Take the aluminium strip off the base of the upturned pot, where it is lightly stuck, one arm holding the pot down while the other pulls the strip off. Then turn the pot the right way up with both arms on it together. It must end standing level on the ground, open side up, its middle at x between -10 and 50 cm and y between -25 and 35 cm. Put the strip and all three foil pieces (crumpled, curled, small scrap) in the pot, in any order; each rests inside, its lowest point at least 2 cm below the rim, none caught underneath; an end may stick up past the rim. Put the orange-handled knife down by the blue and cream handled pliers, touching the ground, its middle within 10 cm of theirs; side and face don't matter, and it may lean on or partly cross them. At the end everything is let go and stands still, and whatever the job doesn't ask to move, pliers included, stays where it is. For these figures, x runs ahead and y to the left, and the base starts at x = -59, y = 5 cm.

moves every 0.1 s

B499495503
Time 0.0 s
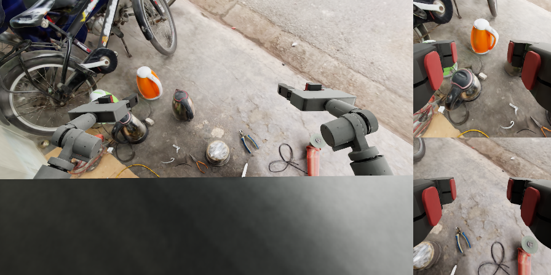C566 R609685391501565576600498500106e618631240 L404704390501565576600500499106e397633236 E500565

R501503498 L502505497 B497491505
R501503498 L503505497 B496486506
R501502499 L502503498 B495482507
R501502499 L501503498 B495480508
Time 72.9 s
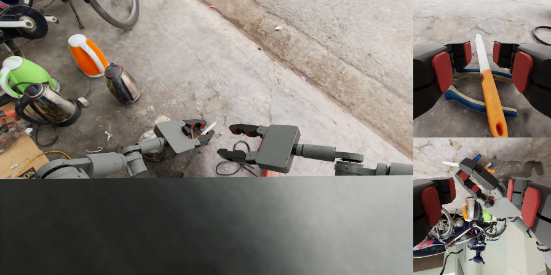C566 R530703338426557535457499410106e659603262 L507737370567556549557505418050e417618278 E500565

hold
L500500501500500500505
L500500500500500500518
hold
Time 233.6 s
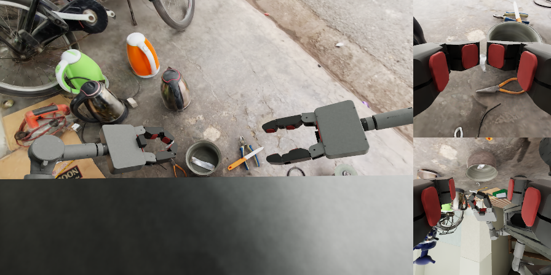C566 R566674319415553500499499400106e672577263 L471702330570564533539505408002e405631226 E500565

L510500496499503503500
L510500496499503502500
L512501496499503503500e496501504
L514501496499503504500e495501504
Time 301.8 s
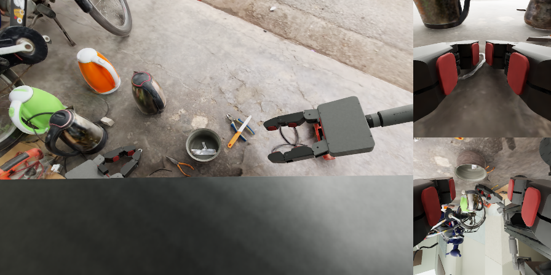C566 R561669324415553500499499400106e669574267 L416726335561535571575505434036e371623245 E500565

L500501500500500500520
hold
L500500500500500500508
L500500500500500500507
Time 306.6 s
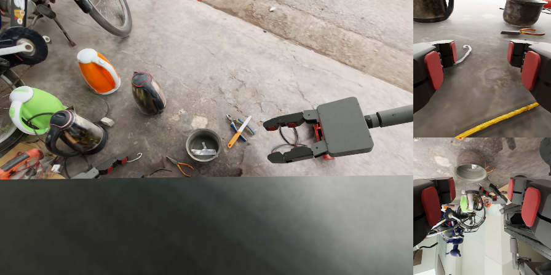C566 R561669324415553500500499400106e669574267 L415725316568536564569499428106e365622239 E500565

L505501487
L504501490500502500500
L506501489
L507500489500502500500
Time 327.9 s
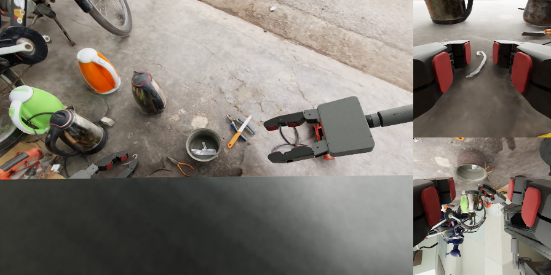C566 R561669324415553500499499400106e669574267 L410726326557535574578505438053e372624236 E500565

L497502497
L498501498e494498508
L499502499e494498509
L501503499500500500487e493498506
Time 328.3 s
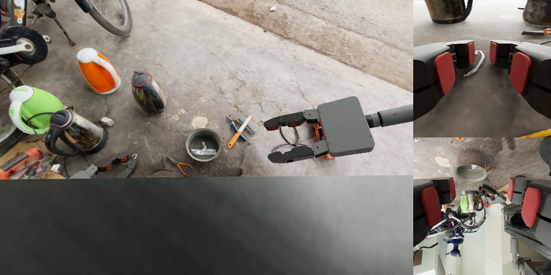C566 R561669324415553500499499400106e669574267 L410726326557535574578505438040e372624238 E500565

L500504500500500500486e492498502
L499504500500500500488e492498499
L500503500500500499478e492499497
L499503499500500499495
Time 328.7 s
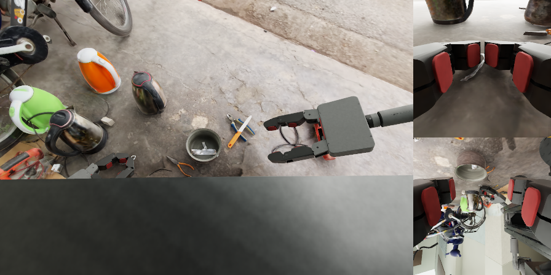C566 R561669324415553500499499400106e669574267 L410726327557535574578505438002e370623239 E500565

L499503499
L499503500
L500502500
L500502500
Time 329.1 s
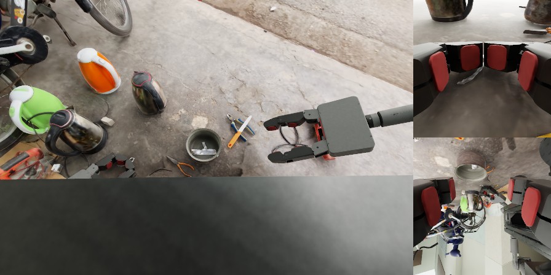C566 R561669324415553500499499400106e669574267 L410727327557536574578504438001e369623239 E500565

hold
hold
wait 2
L500498500500500500500
L500495500
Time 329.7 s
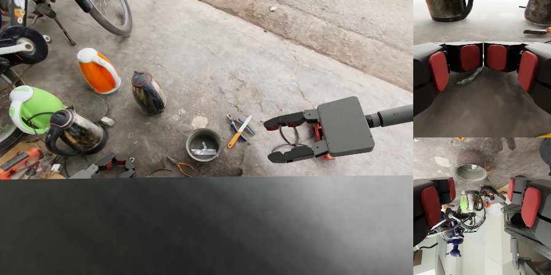C566 R561669324415553500499499400106e669574267 L410727327557536574578504438001e370623238 E500565

L500493500
L500490500e516506445
L500489500e518508436
R500503500 L500487496e513502449
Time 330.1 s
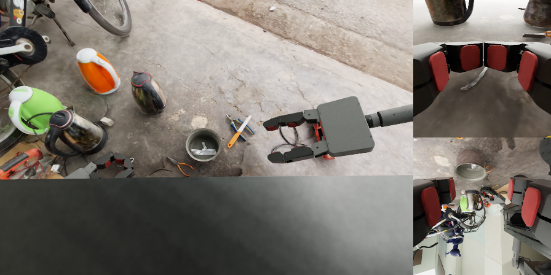C566 R561669322415553501499499400106e669574264 L410724326558536573577505437001e372625225 E500565

L501494495
hold
hold
hold
L500506500
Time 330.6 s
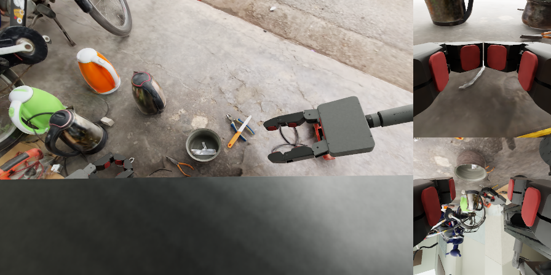C566 R561669324415553500500499400106e669574267 L410723325557537574578504438001e374624222 E500565

L500512500
L500512501
L500509503
L504505506
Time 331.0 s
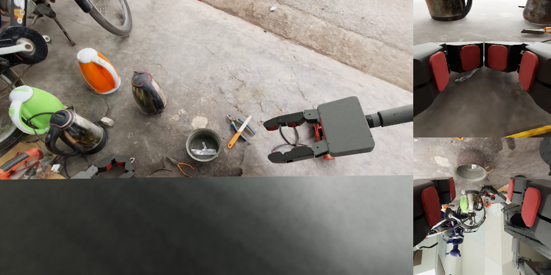C566 R561669324415553500500499400106e669574267 L410727325557536574578504438001e372624231 E500565

L508501510501501500500
L508501507e500500517
L509500508501502499500
L511501508e499500519
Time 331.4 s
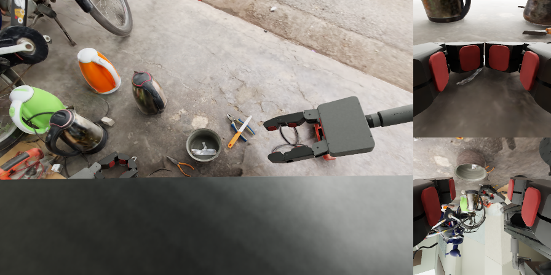C566 R561669324415553500500499400106e669574267 L413727329558536573577504437000e372624237 E500565

L509500508
L509500507
L511501508
L512501508
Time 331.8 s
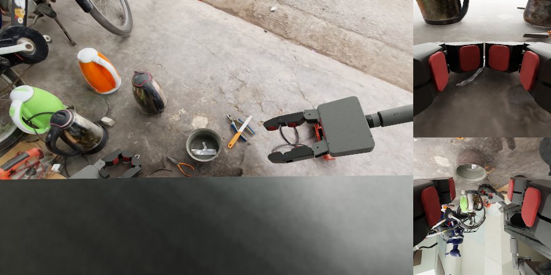C566 R561669324415553500500499400106e669574267 L417727332559535573577505436000e373625240 E500565

L511501507
L512501507
L513501505
L513501506
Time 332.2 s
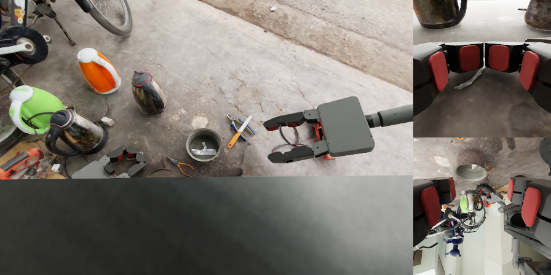C566 R561669324415553500500499400106e669574267 L422727336558535573577505436000e379627235 E500565

L511502505e508502502
L511501506
L512500507
L512500508
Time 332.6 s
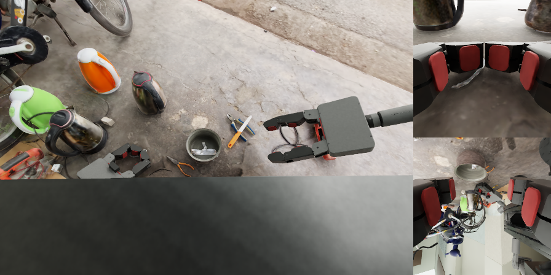C566 R561669324415553500500499400106e669574267 L426727339558535573577505436000e382628234 E500565

L511501507e506502504
L512501507e506502505
L512500507
L512500507e506502506
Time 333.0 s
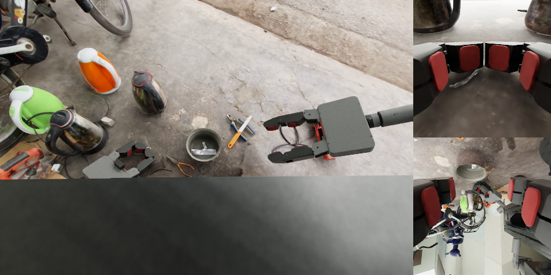C566 R561669324415553500500499400106e669574267 L431727342559535573577505436000e385628234 E500565

L511501507e506502507
L506496502e504501497
L500491498
L496487495501501500530e500499484
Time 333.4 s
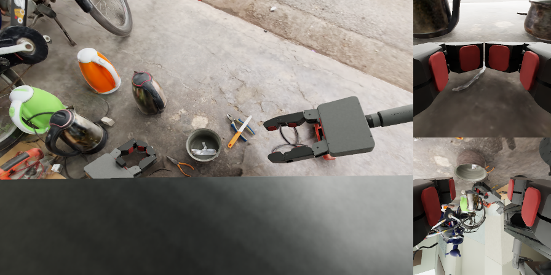C566 R561669324415553500500499400106e669574267 L433724343559535573577505436001e387628230 E500565

L495486492500503500530
L492488492500503500540
L488491493500502500540
L491495496500501500540
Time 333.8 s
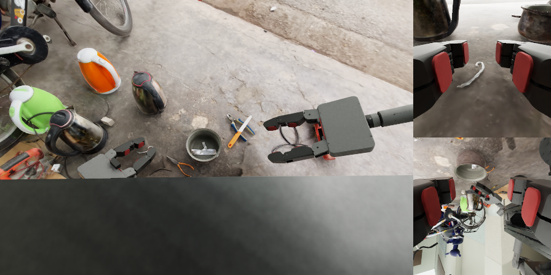C566 R561669324415553500500499400106e669574267 L430720340561535571574505433075e385628226 E500565

L495498499500501500540
L497499501500500500527
L498499500500500500510
L497500500
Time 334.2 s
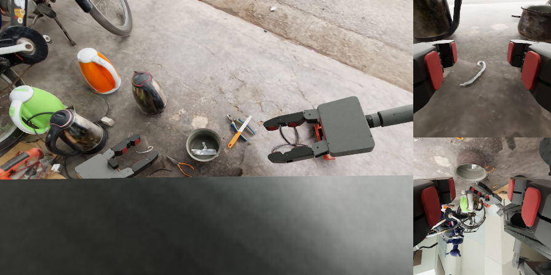C566 R561669324415553500500499400106e669574267 L429720339562535570574505433106e384627226 E500565

hold
hold
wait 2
L496501500500497500500
L492502500501494501500
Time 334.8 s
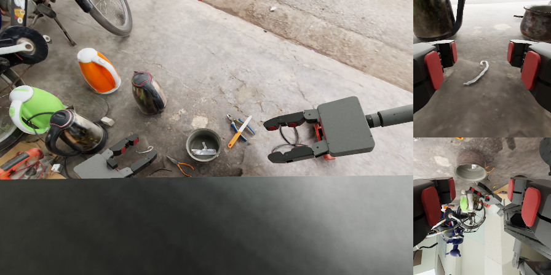C566 R561669324415553500500499400106e669574267 L427720340560535572576506435106e384627225 E500565

L491504499501494501500
L492504499500494501500
L492502501500495500500
L495502500500496500500
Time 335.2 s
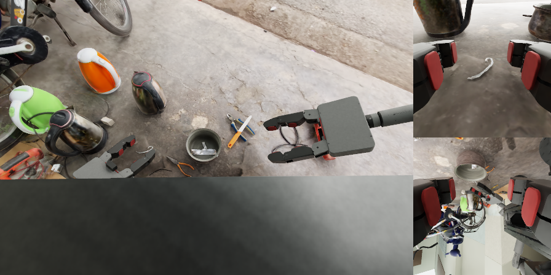C566 R561669324415553500500499400106e669574267 L423721340553535577581506441106e389627221 E500565

L495502500501496501500
L494503500501496501500
L495503500500497500500
L496502500500497500500
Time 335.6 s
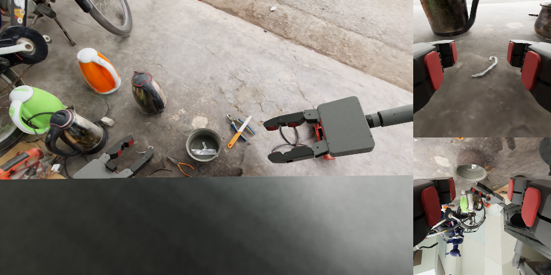C566 R561669324415553500500499400106e669574267 L421721340549535580583508445106e391627220 E500565

L496502500500497501500
L496503500500497501500
L496502500500497500500
L497502500500497500500
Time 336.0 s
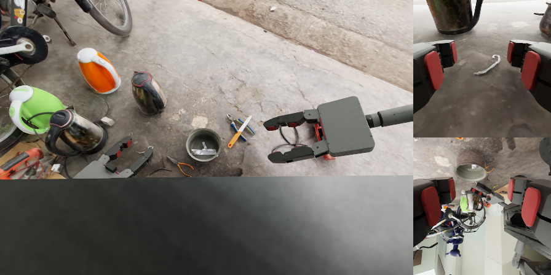C566 R561669324415553500500499400106e669574267 L420722340546535582586508449106e393627218 E500565

L497502500
L497502500501498500500
L498501500
L498502500
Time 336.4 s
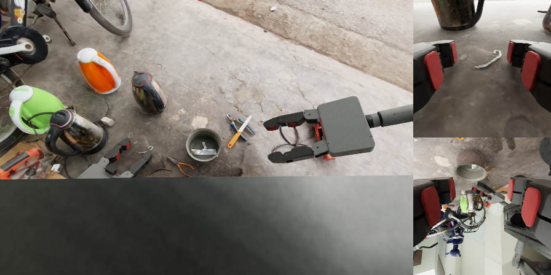C566 R561669324415553500500499400106e669574267 L419724339543535583587508451106e394627218 E500565

L499503500
L499503501e502501502
L499503501
L499503501
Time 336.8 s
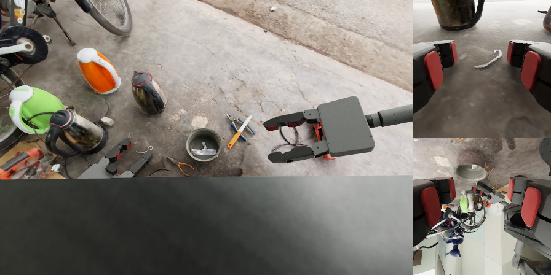C566 R561669324415553500500499400106e669574267 L419725339543535583587508451106e394628220 E500565

L500502500
hold
hold
hold
L498500506500498501500
